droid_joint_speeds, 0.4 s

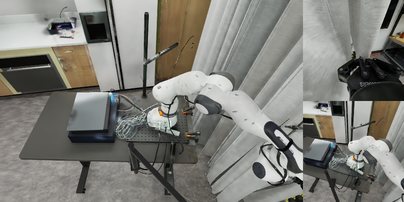R joints -61 40 24 -94 96 146 52, 676 -459 230, 93 5 -36, 3 -100 -6, 8. Camera -116 -743 1155, -1 64 -77, 100 2 0

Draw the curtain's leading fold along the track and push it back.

[0.00, 0.00, 0.02, 0.00, 0.01, 0.03, -0.01, 1.00]
